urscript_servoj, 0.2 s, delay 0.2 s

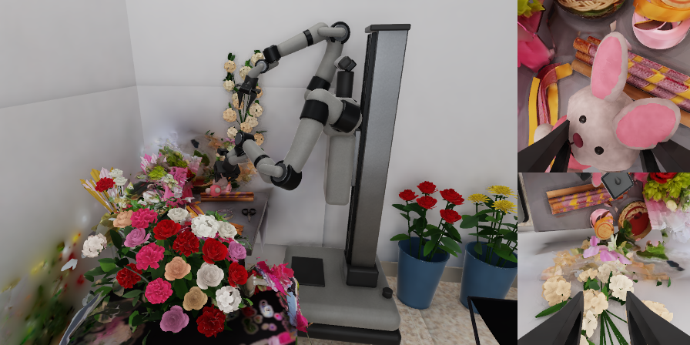R joints -24 162 38 -142 90 14 -49, 394 -148 427, 29 0 -96, 96 0 29, 34. L joints -23 21 -43 -117 10 76 -11, 476 -25 123, 44 -33 -84, -79 -58 -19, 50. Camera 131 1233 631, 13 -93 -34, -99 -14 0
servoj([-0.4136, 2.8270, 0.6680, -2.4720, 1.5646, 0.2496, -0.8557]) # right
rq_move(159) # right
servoj([-0.4016, 0.3598, -0.7509, -2.0502, 0.1826, 1.3222, -0.1944]) # left
rq_move(112) # left

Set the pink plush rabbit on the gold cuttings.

rq_move(157) # right
servoj([-0.4675, 0.4325, -0.7741, -2.0574, 0.2716, 1.3661, -0.1957]) # left
rq_move(153) # left
